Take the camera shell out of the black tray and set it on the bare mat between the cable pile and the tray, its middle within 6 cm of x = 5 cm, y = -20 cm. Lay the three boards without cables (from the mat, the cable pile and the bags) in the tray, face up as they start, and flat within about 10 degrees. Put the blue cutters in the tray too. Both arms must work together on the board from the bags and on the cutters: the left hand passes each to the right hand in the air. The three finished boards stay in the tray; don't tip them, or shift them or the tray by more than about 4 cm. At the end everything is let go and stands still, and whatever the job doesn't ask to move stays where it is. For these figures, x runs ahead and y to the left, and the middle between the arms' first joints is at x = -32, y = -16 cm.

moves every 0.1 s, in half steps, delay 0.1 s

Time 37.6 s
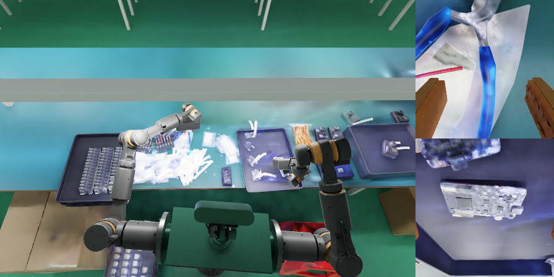C559 R609780386497586552400500494070e588650329 L478785434498599513599500515037e434691367

R447380516494472500492e663400413 L499538498
R459410517498478501493e644440443 L499522502500500500465
R469440514501486504500 L500512500500500500465
R484474504499494504500 L500506500500500500474
R495490503 L500502500500500500486
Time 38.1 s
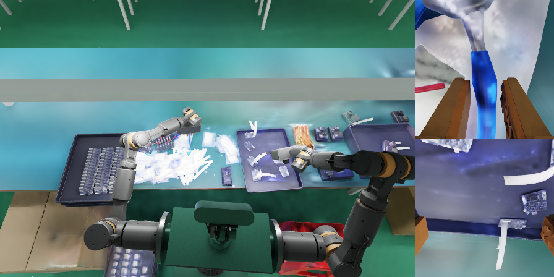C559 R599759388488588546403500476059e615632313 L478792434498599513599500515012e435695368

L500500500500500500491
L500500500499500502491
L500500500500500500491
hold
hold
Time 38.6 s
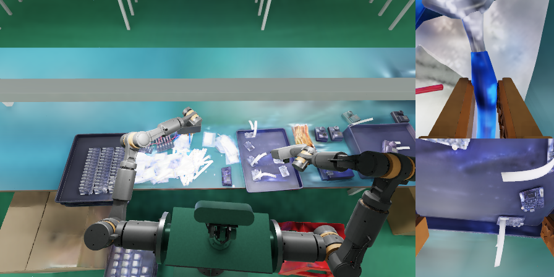C559 R599758388488588546403499475059e617631312 L478792434498599514599500515010e435695368

hold
hold
R479498500 L501484498
R461498499500496500500 L503468497
R421494498502490501500 L526452468500484500491
R390492497502488501500 L547442441502466501491
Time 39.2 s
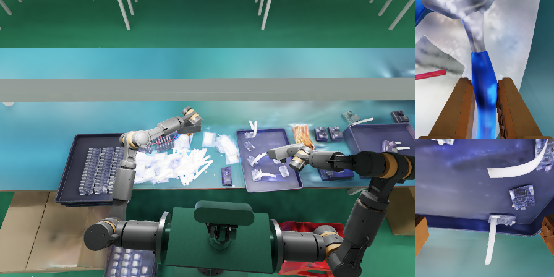C559 R592758388486588546404499473059e613631312 L479789432498599513598500518010e436692366

R372490496500486500500 L561434420501458502491
R368490496500486500500 L568432412501454502491
R365490498500486500500 L572434413502456501491
R363492497500486500500 L569438416502458501491
R361492497502486501500e432516503 L549454441502470501491
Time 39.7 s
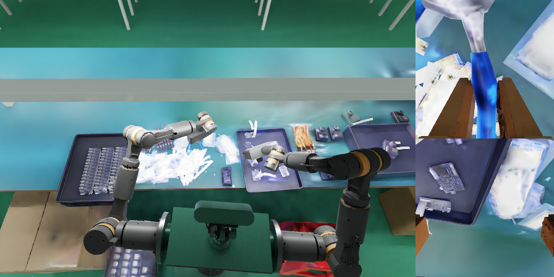C559 R559755388481588544408499462059e597633313 L496773411492599511583500556010e446674357

R364490495502486501500e432520503 L530470463502482501491
R364490495500484500500 L513486483500490500491
R364490495500484500500 L503496497
R378494497500486500500
R392498497500488500500
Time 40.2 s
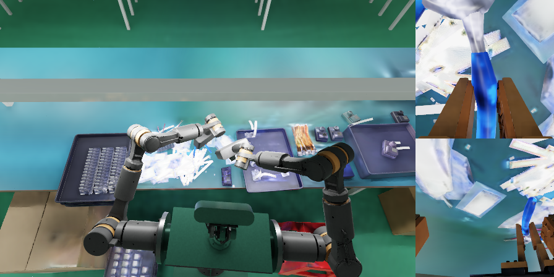C559 R524752387475587542413499450059e583639315 L502767403491599510575500566010e452669352

R434508499500494500500e460524507
R468518501e470516502
R491514503
R498510501
R499504502
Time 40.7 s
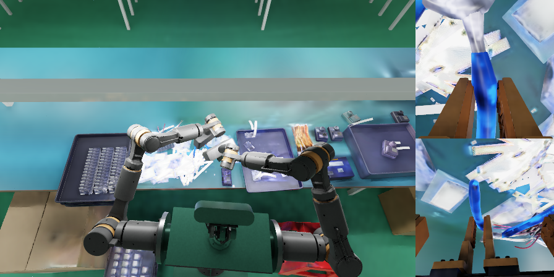C559 R511754386473587540416499446059e575644317 L502767403491599510575500566010e452669352

hold
hold
hold
R497512510500502500491
R496522520500502500491
R493540531500504500480
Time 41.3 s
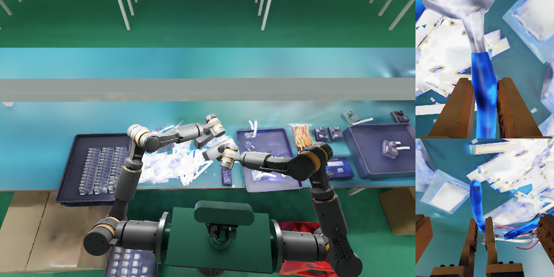C559 R510757389473587541415499447052e573646319 L502767403491599510575500566010e452669352

R490552541500506500483
R492548527500504500490
R495538511
R496522505500500500464
R499512504500500500465
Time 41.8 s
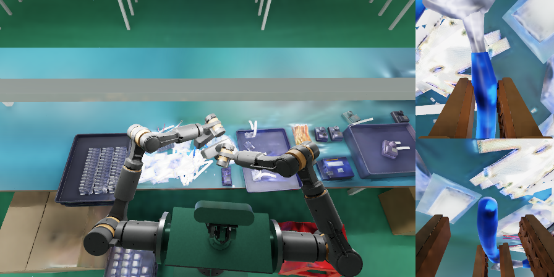C559 R509767394474587541414499449031e569653324 L502767403491599510575500566010e452669352

R500506500500500500474
R500502500500500500485
R500500500500500500491
R500500500500500500491
R502500501500500500491
hold
L500500500502500501518
L500500500500500500518
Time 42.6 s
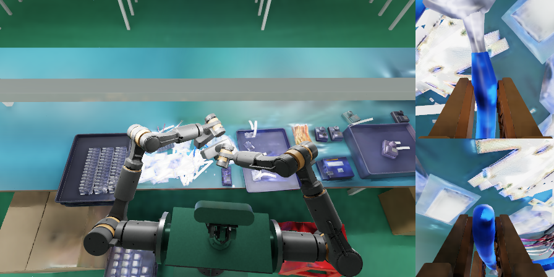C559 R508768395474587542414499449010e568654324 L502767403491599510575500566012e452669352

L500500500499500502513
hold
hold
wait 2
L497486503
L493474508
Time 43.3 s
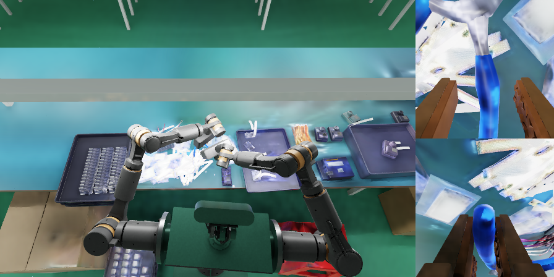C559 R508768395474587542414499449010e568654324 L501767404490599510575501566028e451669352

R508502488 L472460509501500498505
R516504474 L453452509501500498505
R551498484501504498491 L420456503500500500514
R580494497501508498491 L397466495500500500512
R607488513500512500491 L394468492500500500516
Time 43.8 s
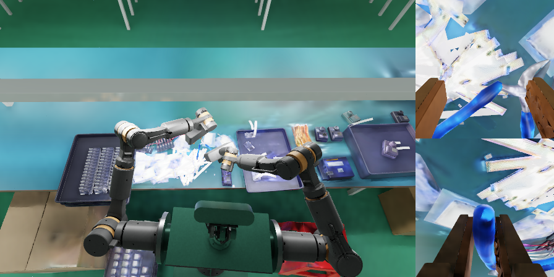C559 R518768392475587542413499451010e572650321 L485757404490599510575501566044e439660351

R623484520500514500491 L398470493500500500510
R631484524500516500491 L428478495500498500508
R630484526500516500491 L457486498e469478485
R630486526500516500491 L482494499
R629490523500514500491 L494496500
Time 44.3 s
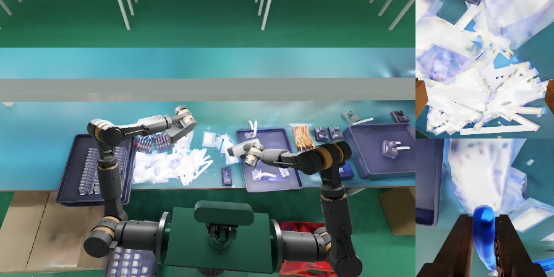C559 R547764397481587545407499462010e585643321 L470752403490599510575501566058e425652348

R629496522500514500491
R631500524500514500491
R627518523498514499491
R623536522498516499491
R617554520500516500491
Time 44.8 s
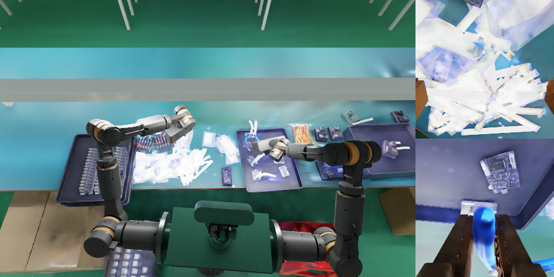C559 R584767404488587547403499476010e603642327 L469752403490599510575501566058e425651348

R613566519500514500491
R604572514498514499491
R598570514498514499491
R568560510501510498491
R540550506
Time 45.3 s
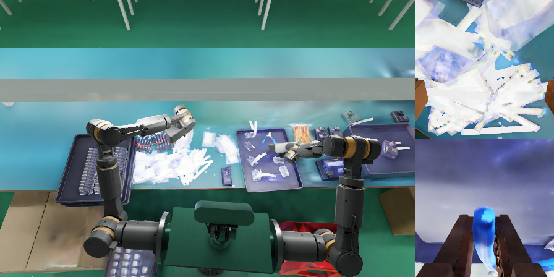C559 R611784408495587548401500489010e610652338 L469752403490599510575501566058e425651348

R518540501e512530524
R506536500e510526522
R500520500
R500506500
hold
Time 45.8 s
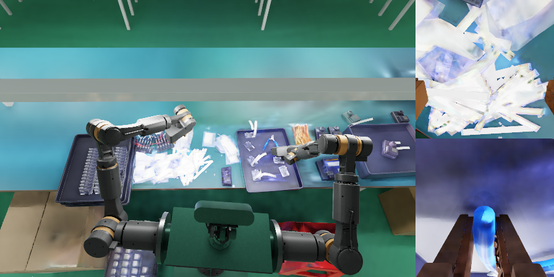C559 R612791408495588548401500488010e610658342 L469752403490599510575501566058e425651348

hold
hold
R500500500499502502518
R500500500499500502518
R500500500500500500513
hold
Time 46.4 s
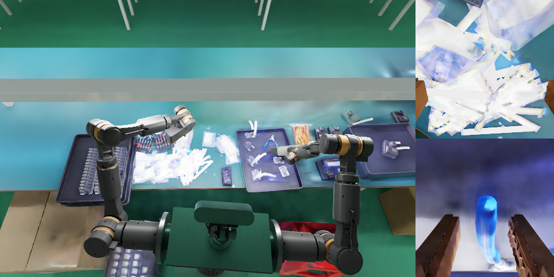C559 R613791408494588548401500489026e611658342 L469752403490599510575501566058e425651348

hold
hold
hold
R501484496
R501468490
R500428485500500500511
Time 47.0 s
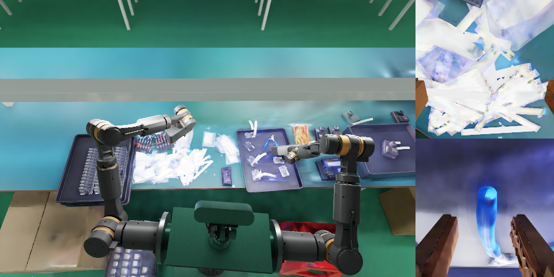C559 R613789408495587548401500489027e612655340 L469752403490599510575501566058e425651348

R499396481500500500511
R496382484502500501520
R496382484502500501515
R497412489502500501513
R498444493502500501505
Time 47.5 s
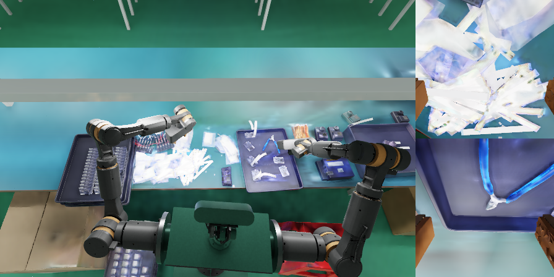C559 R612761404495587548401500489055e620639324 L469752403490599510575501566058e425651348

R499476498
R498492501
hold
hold
hold
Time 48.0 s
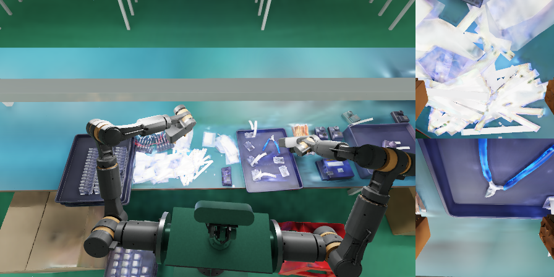C559 R612758403495587549401500489057e622636319 L469752403490599510575501566058e425651348

hold
hold
hold
hold
hold
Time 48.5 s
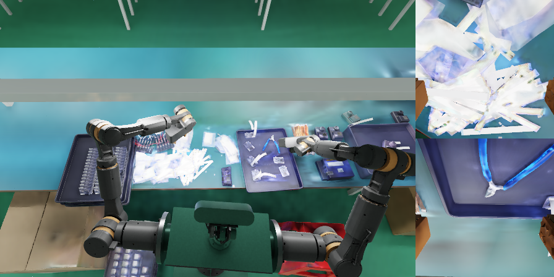C559 R612758403495587549401500489057e622636319 L469752403490599510575501566058e425651348

hold
hold
hold
hold
hold
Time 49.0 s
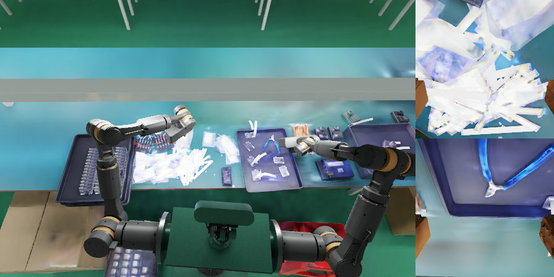C559 R612758403495587549401500489057e622636319 L469752403490599510575501566058e425651348

done
